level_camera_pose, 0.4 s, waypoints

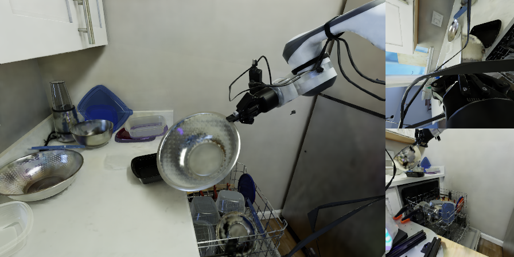R 132 238 600, -86 39 -34, 25 89 39, 2. Camera 516, 2 42 91, 100 -4 0
R533560400414539466525589539002

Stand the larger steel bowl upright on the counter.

R524562386413522457514597520000
